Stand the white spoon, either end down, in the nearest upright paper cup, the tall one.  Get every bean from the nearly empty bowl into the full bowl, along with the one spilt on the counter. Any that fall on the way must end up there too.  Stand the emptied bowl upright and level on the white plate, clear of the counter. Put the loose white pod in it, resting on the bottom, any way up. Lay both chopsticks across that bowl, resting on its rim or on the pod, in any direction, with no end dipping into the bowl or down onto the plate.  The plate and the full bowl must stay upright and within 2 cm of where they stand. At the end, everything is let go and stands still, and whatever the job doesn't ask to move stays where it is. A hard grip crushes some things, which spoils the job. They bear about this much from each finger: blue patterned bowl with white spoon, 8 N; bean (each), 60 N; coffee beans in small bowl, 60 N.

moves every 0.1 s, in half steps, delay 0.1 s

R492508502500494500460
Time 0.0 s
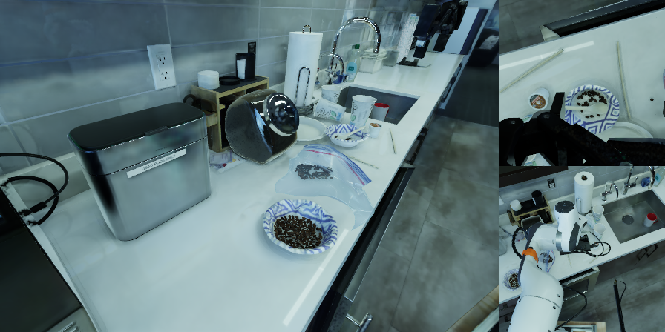C533 R609527407506600507417509445088e642450288

R486516504500486500460
R469534507498470501460
R454550513498458501460
R445560517498450501461
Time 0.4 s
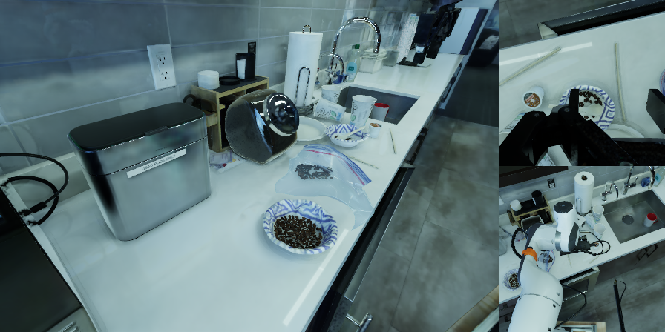C533 R607530407506600507421509439060e641450289

R441564519498446501471
R441564519497444502481
R443562518497444502491
R443558518498444504500
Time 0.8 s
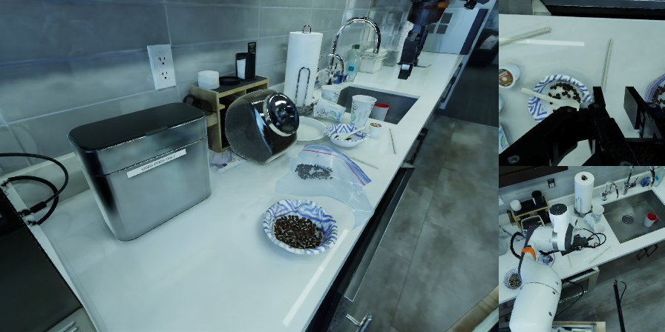C533 R599539408506600506441508420026e639450295

R443556518498444504500
R446556519498444504500
R446556519496444505500
R448556518496442505500
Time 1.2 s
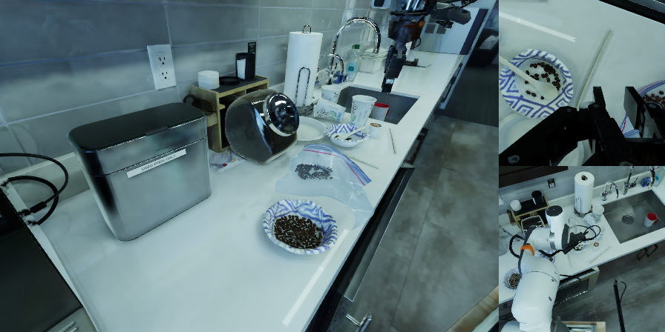C533 R591548410504600506465507406025e635450301

R447554520496442505500
R445552521498444504500
R444552524498444504500
R443550525498444504500
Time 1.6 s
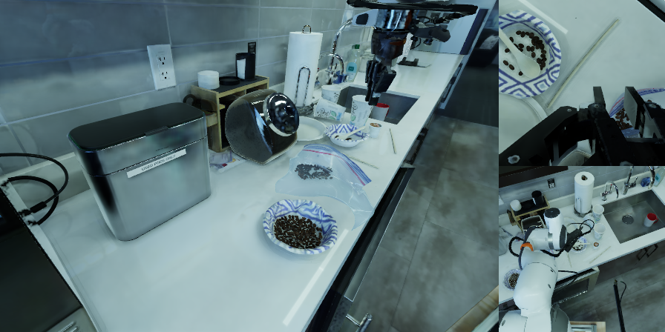C533 R584557411503600504494504400025e631451307

R442550528498444504500
R440550529498444504500
R439552530498444504500
R436552529498444504500
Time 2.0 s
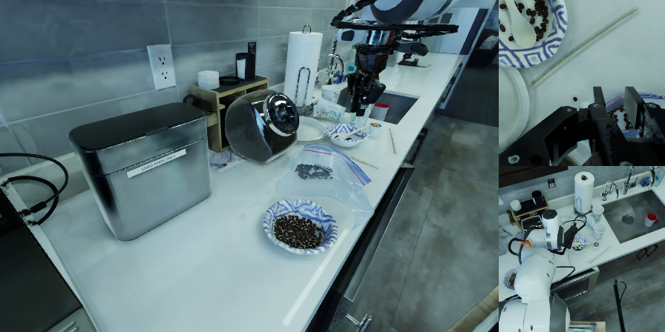C533 R577565412502600503522502402025e627453313

R434554530498444504500
R432556531497444502500
R432556531497444502500
R447540527498460504500
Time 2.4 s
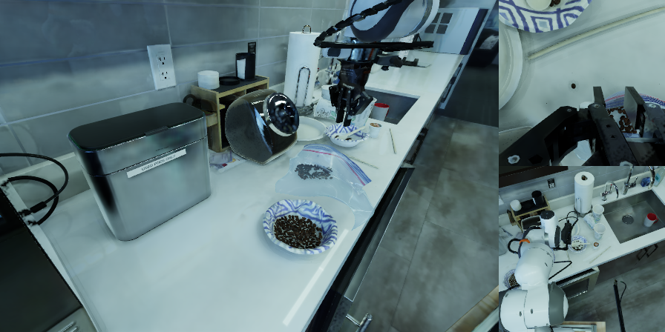C533 R568575414502600501551500414025e620456320

R453538526499468505500
R459534525500472504500
R462532523500474504500
R466530521500478504500
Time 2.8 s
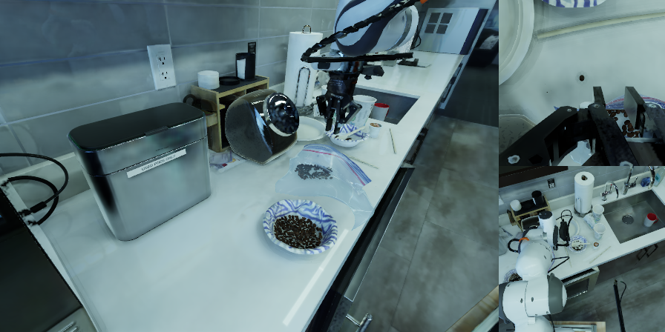C533 R564581415502600500563499422025e616459325

R469524519500484504500
R476520519500488504500
R481516516500492504500
R484516516500496504500
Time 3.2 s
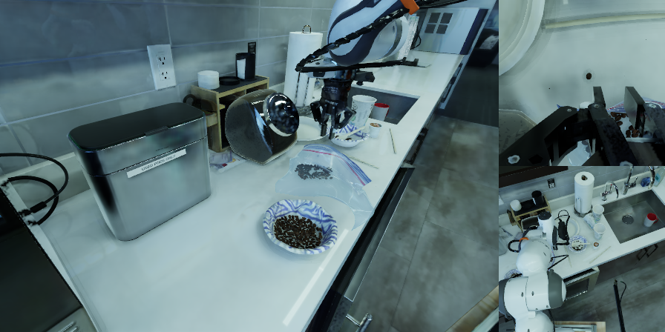C533 R562585416502600499569498427025e614461328

R485516514
R485516514
R485514514
R485508514
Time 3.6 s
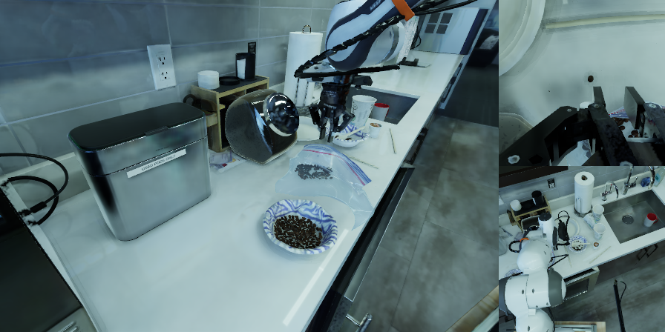C533 R561588416502600499569498428025e613462329

R487504513501498506500
R487498513501498506500
R487496513
R488496512
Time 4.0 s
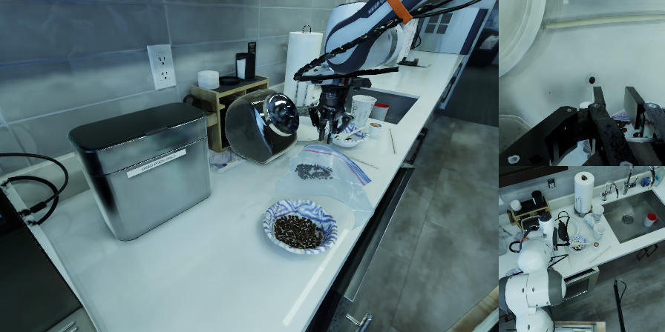C533 R561589416502600499569498428025e613462330

R488496512
R490498511
R493500509
R496502505
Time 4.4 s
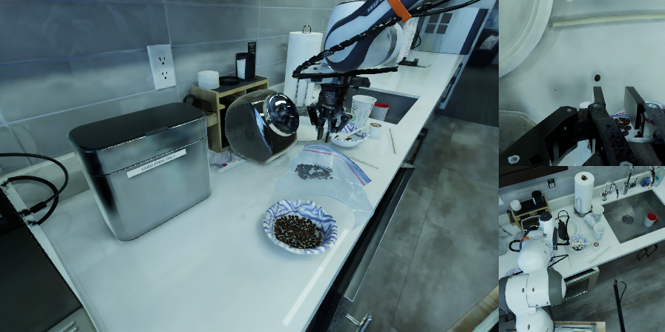C533 R560588417500600500570500428025e613462330

hold
hold
hold
hold
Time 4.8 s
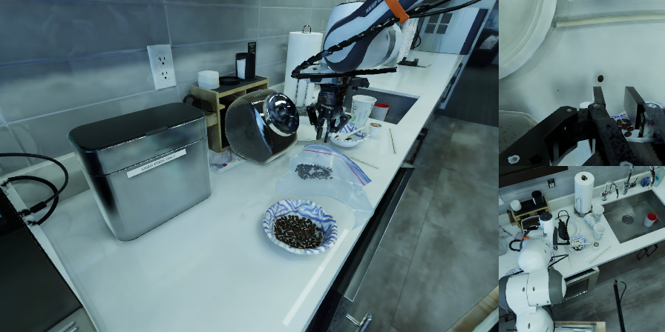C533 R559589418500600500570500428025e612463331

hold
R502512499
R501526502
R501544502
R501554502
R500554500
R502548499
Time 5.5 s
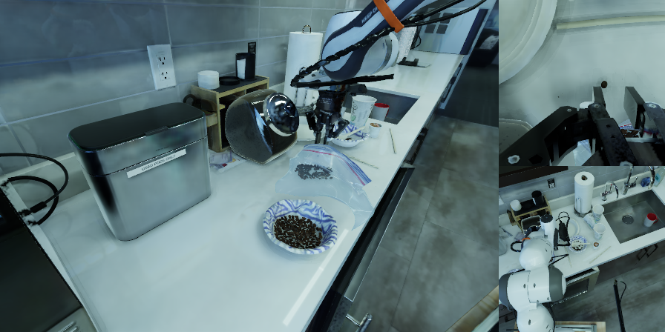C533 R559594419500600500570500428025e611464333

R499538498
R499524498
R499518498
R502516499
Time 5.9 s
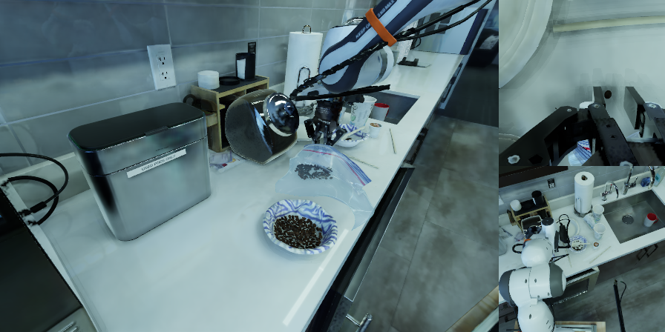C533 R559600419500600500570500428025e609467335

R502512499
R502512499
R501510497
R501508497
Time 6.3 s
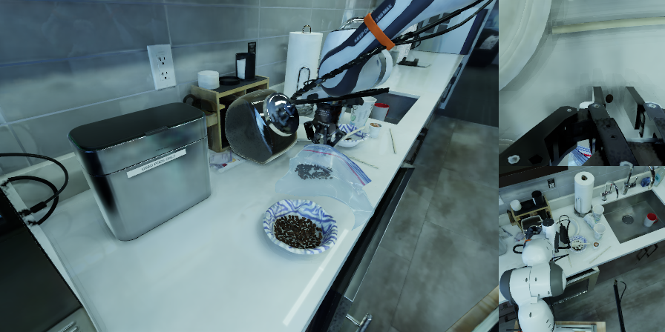C533 R559602419500600500570500428025e609468336

R501508497
R501506497
R501506497
R501506497
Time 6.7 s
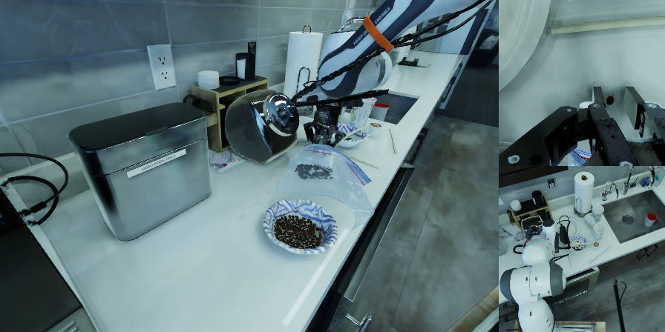C533 R559603419500600500570500428026e608468337

R501506497
R501504497
hold
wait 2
R501502497500498500474
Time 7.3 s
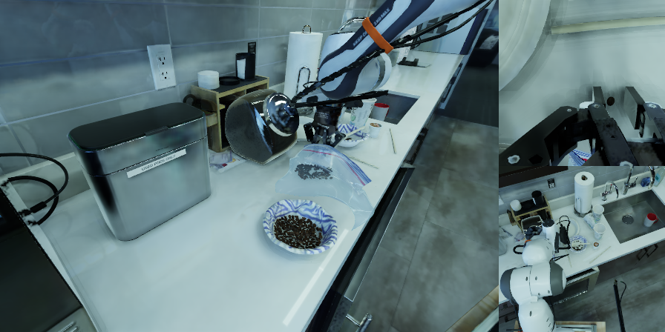C533 R559604419500600500570500428026e608468337

R501502497500498500474
R501504497499500498478
R502498496499500498488
R502498496499500498495
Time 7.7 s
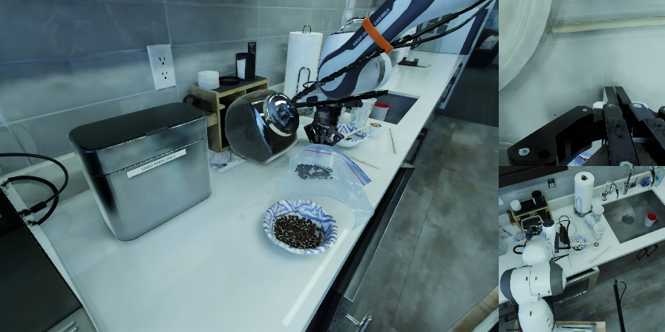C533 R559604419499600500570500429005e608468337

R502498496499500498495
R502498496499500498495
R502498496
R502498496
R502498496
R502498496
R502498496
R502498496
R502498496
R502498496
R502498496
R502498496
R503498498
R503498498
hold
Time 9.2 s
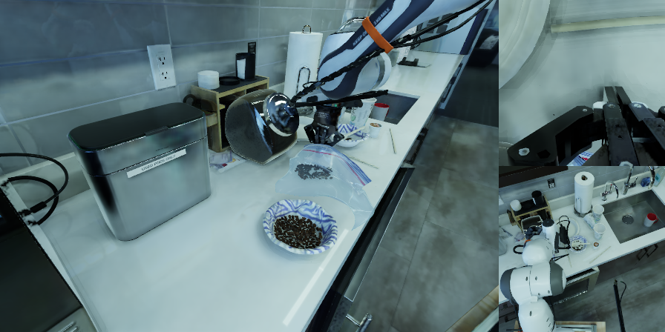C533 R559604418500600499570500429005e608468337

hold
R502482499
R503466501
R506428506501502502495
R512392512500504504495
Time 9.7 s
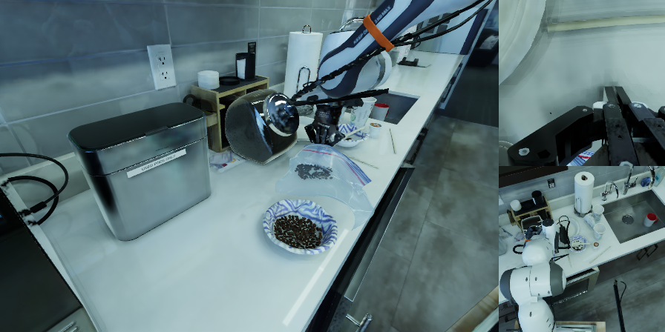C533 R560601418501600498570498429005e610467335

R535400528497512511495
R558422542493518516495
R571454548489522521495
R576480552487522524495
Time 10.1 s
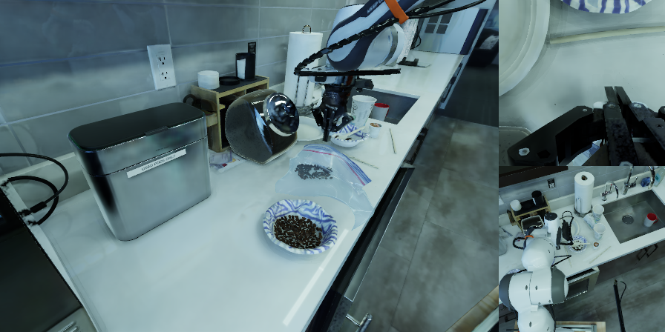C533 R567588422496600496565499424005e615463333

R573492556486522527495
R567496558488522526495
R563496562488522526495
R562500565488522526495
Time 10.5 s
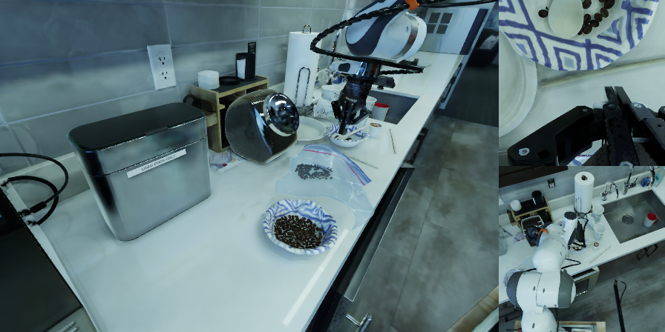C533 R579587427486599490556500417005e620463335

R559502567488522526495
R556514566489520525495
R554524566491520524495
R533544555492514519495
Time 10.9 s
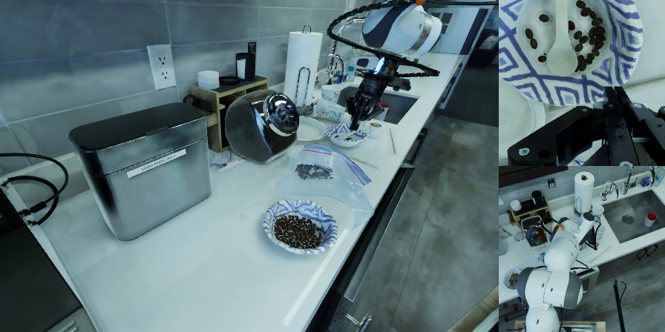C533 R590586433475596486546499411005e624465340

R516560542497508514495
R499564533499504510495
R490560527502502508495
R489542528504502507495
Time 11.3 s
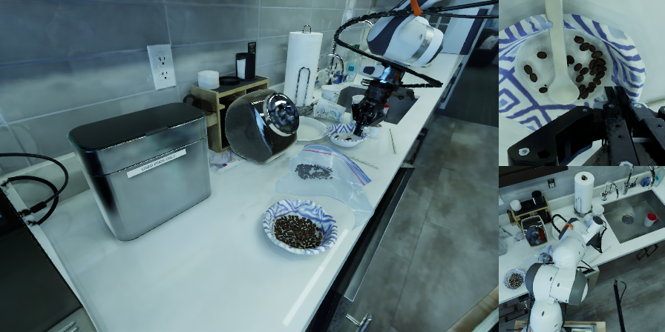C533 R594594436470594482542496409005e626469345

R491524531508502505495
R492512533509502507495
R495506534510502505495
R494506532509502507514
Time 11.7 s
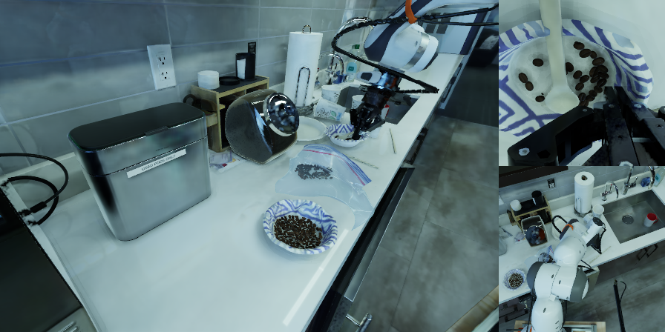C533 R593596436470593481542495409005e625471347

R495508531508502505508
R497510525507502503507
R499510517
R501506509
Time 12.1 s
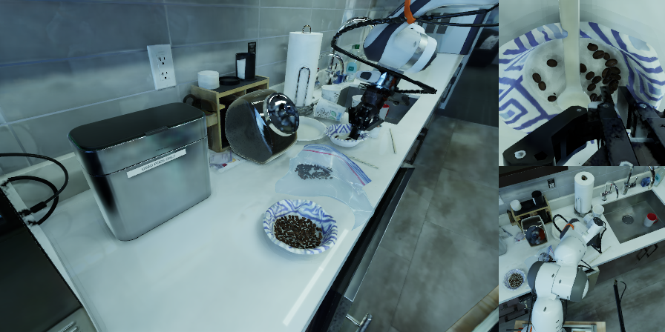C533 R593597439468593484541499409013e625472348

hold
hold
hold
R499496498
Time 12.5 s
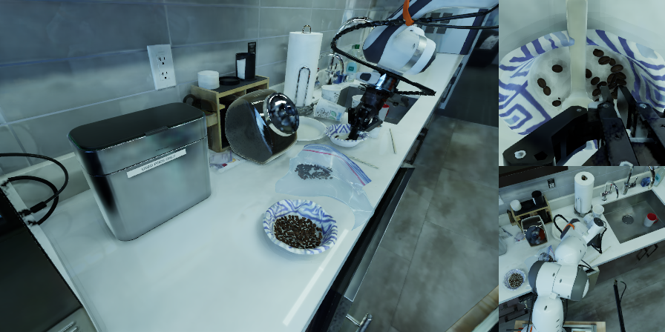C533 R593597440468593485541500409013e625472349

R500498496
R500498496
R500482496
R501466497
R507450508
R515440517
R522450522496500500521
R528468523495500499521
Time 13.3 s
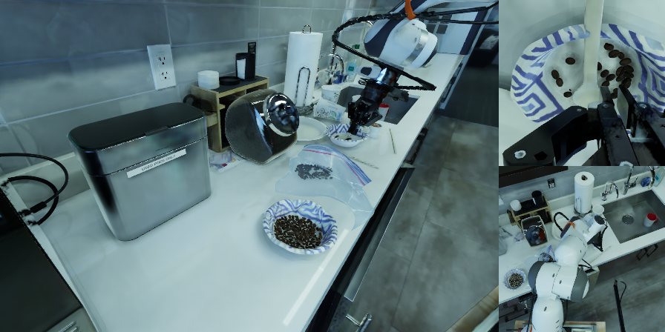C533 R593593443466593487541502409014e626472348

R528486520493500497518
R525498518493498497508
R519506512494498494500
R516508511494496494500
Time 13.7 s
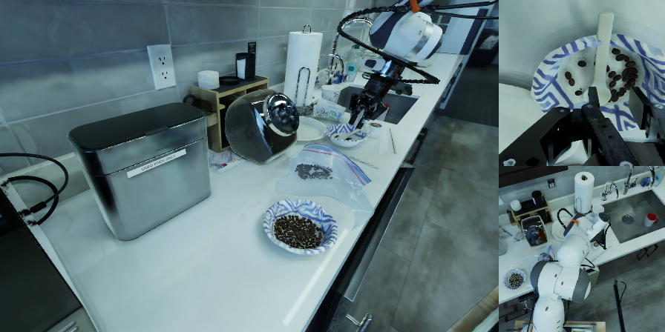C533 R595589447465593488540503408034e627472349

R515508510494496494500
R518506510494496494500
R521504511494496494500
R523504512494496494500
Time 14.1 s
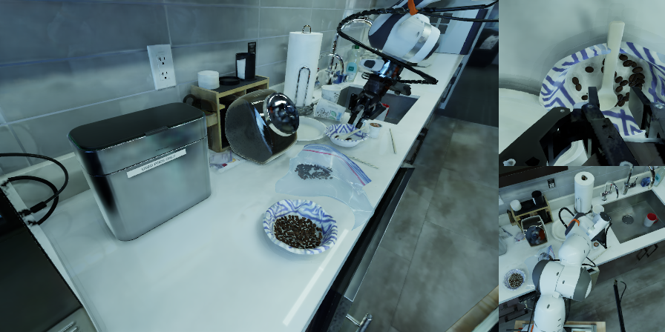C533 R596590450465593488540503408034e627474351

R522504505494496494500
R519504500494496494500
R516504495494496494500
R513504495494496494500
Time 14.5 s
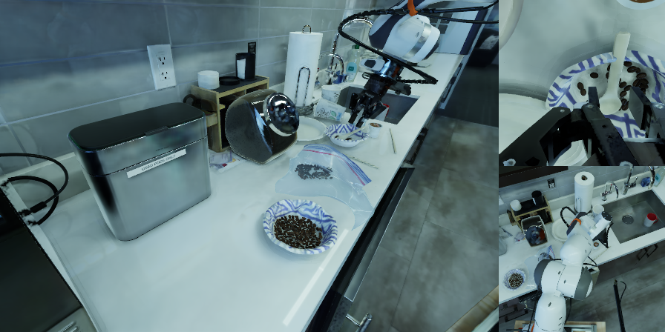C533 R597590452464593488539503408034e628475352

R512502493494496494500
R510502494494496494500
R507502496
hold
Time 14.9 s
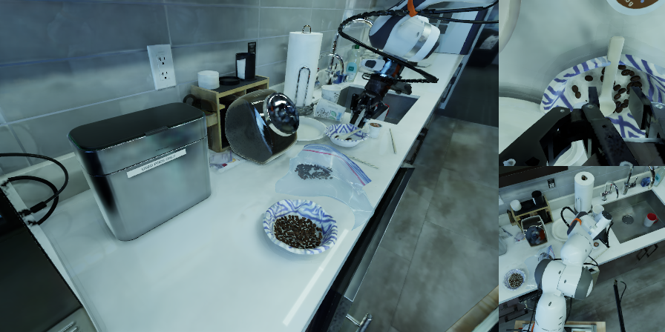C533 R599590451466593485541501409034e628476353

hold
hold
hold
hold
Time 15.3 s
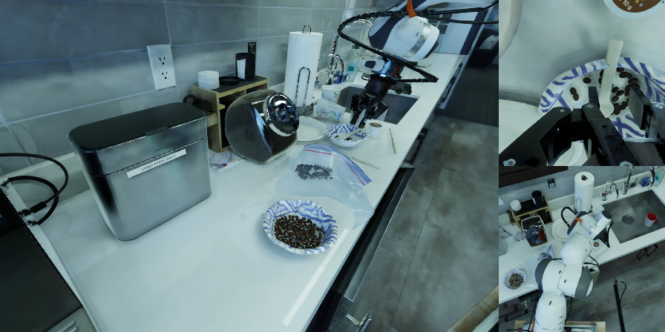C533 R599590451467593484542500409034e627476353

hold
hold
hold
hold
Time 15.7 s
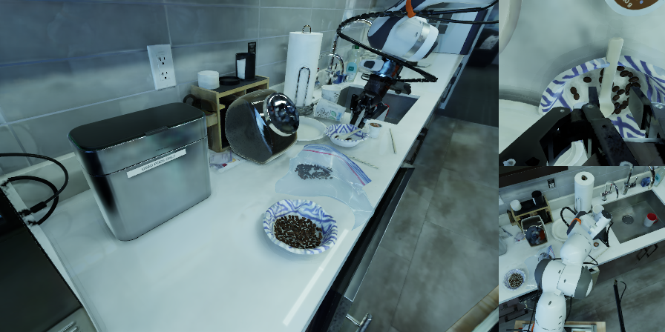C533 R598590451467593484541499409034e627477353

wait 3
R496506498
R493514497
R490522495
R487530494
R489526497
R490526499
R489524502
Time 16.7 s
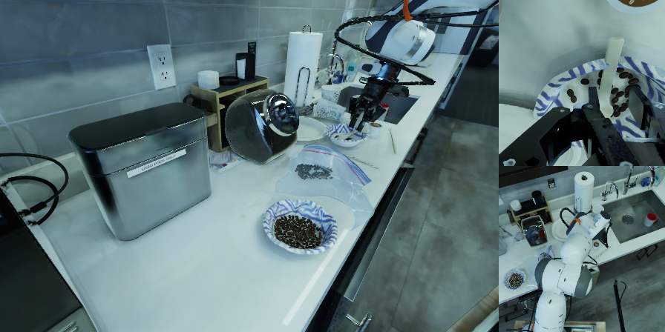C533 R597593449468593483542498409034e626477354

R490524503
R491520505505500501500
R490520503505500501500
R489522504505502501500
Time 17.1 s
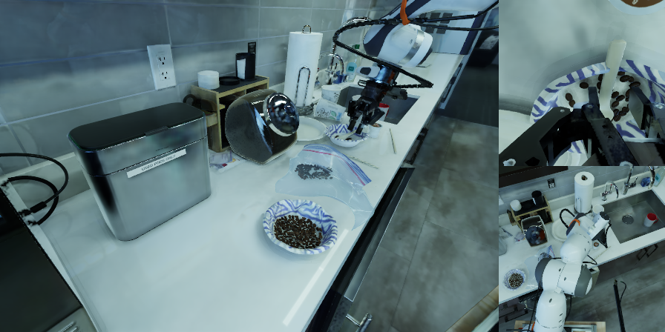C533 R597595449468593482542497410034e626478355

R489522504507502503500
R490520503507502503500
R492514502507502503500
R492510502507502503500
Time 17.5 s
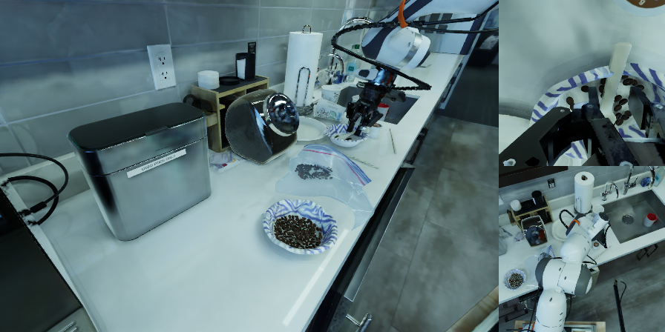C533 R596597449469593482542497410034e626479355

R492508502507502503500
R492508502507502503500
R494508501507502503500
R495506499504500502466
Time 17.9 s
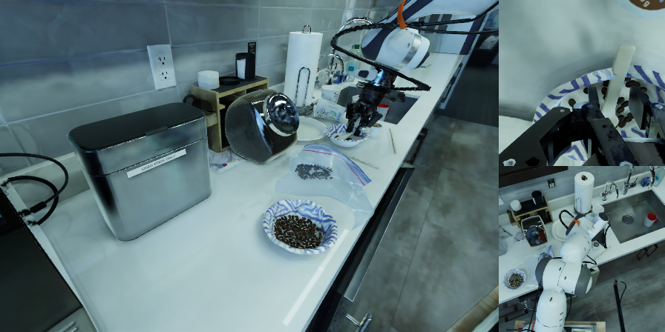C533 R596598450469594484542498409034e626479355

R495502496502500503466
R496496498502500503469
R499494498502500503479
R502492499501500502489
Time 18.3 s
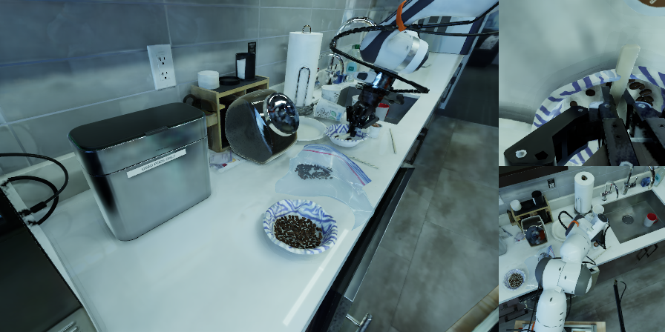C533 R595599450468594485542499409011e625479355

R502494496501498502490
R502494496501498502490
R501496497
hold
